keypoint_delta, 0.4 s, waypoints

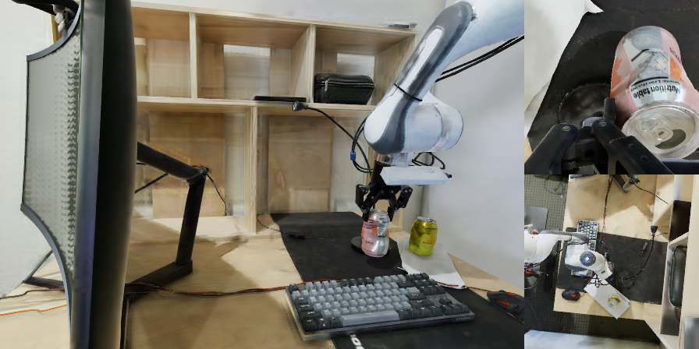R 321 214 673, -1 97 25, -100 0 -5, 65. Camera 363, 0 14 99, 100 -2 0

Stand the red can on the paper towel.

R628495498505500489515500517
